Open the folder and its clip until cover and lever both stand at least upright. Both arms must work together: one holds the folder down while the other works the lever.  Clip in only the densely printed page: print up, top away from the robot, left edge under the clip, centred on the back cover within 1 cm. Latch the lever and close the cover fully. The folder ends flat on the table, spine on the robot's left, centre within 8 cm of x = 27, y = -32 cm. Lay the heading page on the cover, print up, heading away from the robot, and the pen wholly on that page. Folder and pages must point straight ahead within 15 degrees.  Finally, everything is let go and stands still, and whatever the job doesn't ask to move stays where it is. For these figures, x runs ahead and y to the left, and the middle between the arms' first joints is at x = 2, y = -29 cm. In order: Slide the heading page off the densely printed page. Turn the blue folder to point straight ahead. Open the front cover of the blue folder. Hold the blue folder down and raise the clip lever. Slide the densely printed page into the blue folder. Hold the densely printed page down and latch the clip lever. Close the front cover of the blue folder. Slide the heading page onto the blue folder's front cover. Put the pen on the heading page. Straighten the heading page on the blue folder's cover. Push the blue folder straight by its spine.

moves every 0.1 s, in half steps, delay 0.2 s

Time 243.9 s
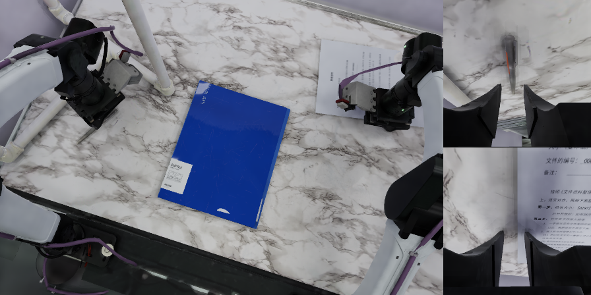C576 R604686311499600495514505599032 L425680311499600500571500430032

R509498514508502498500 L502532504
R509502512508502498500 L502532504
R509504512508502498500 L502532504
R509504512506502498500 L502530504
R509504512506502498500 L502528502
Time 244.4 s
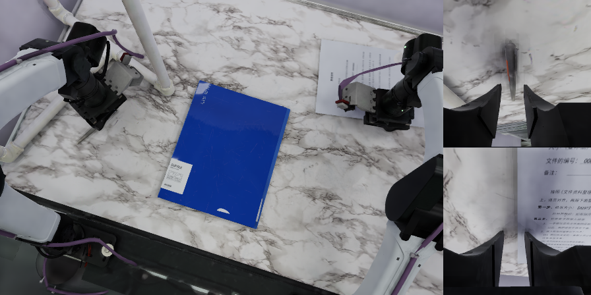C576 R604686311500600496514504599032 L425684312499600500572501430032

R509504512506502498500 L502522502
R509504512506502498500 L502520502
R507504512506502498500 L502518500496496502500
R507504512506502500500 L502518500496496502500
R507504512506502500500 L500516500
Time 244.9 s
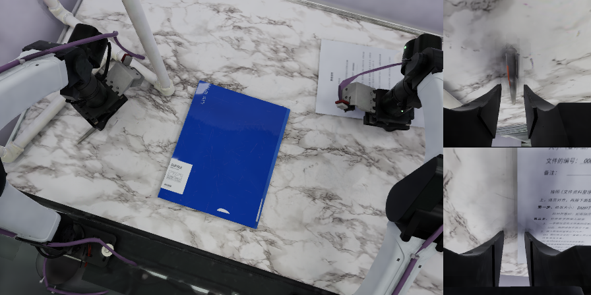C576 R604686311500600496514504599032 L425685312499600501572501431032

R507504512 L502508500
R505504512
R505502512
R505502512
R505502512504502498469 L502500502500500500469
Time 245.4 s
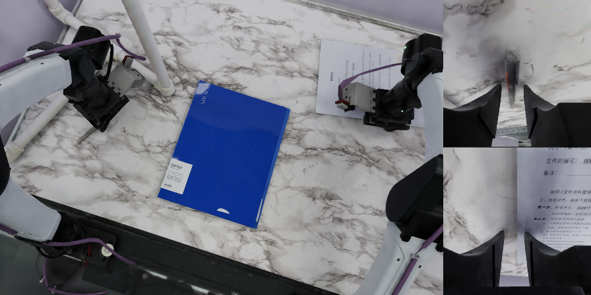C576 R604686311500600496514504599031 L425687312499600499574500432032

R503502512504502498469 L502500502500500500469
R502502504502500500480 L502500500500500498481
R500502496498500502492 L502500500500500498492
R498502492496500502492 L502500500500502498492
R498502492496500502492 L502500500500502498492
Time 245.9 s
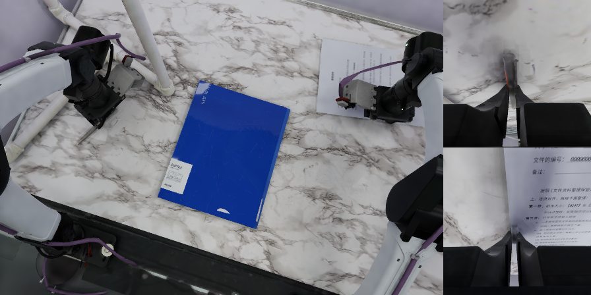C576 R604686313501600501514499599009 L425687312498600499574501432009

R498500494 L502496500
R498500496 L502494500
R498494496 L502482500
R498490496 L502474500
R498488496 L502468502
R498486500 L502462502
R498486500 L502458506
R498484502 L505454512
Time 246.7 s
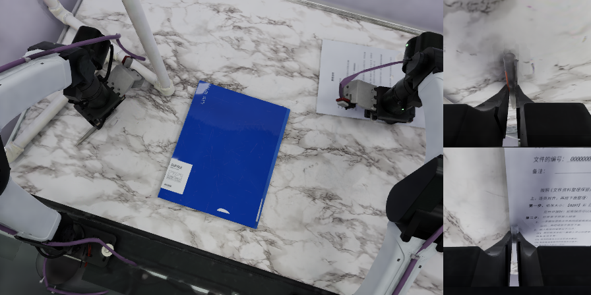C576 R604686312501600499515501599009 L425687310498600497574500432009

R498484502 L505450514508500498492
R498482502 L505450512508500498492
R500486502 L505456512506500498492
R500488504 L505462512506500498492
R498488504 L505468512506502498492
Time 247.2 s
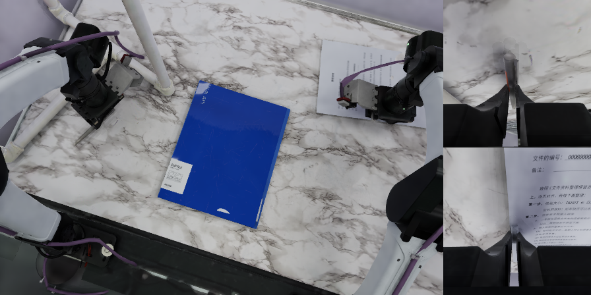C576 R604685312501600499515501599009 L425684311498600497574499432009

R498490504 L505472510506502498492
R498494502 L505472510506502498492
R498496502 L505472510506500498492
R498496502 L503474510506500498492
L502482508
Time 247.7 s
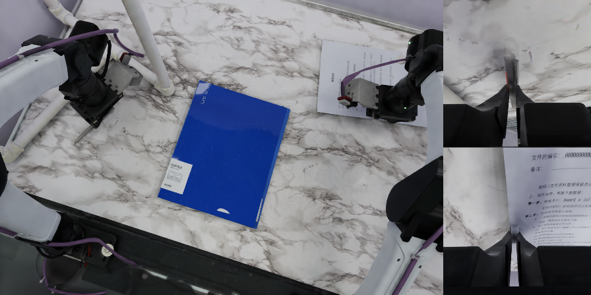C576 R604684312501600499515501599009 L425682311498600497574500432009

L502492502
hold
L500504498
L500504500
L500504502
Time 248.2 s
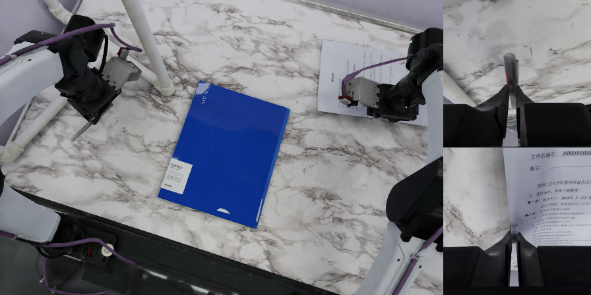C576 R604683313501600500515500599009 L425679312499600499574501432009

L500504502
hold
hold
hold
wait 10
R496498498
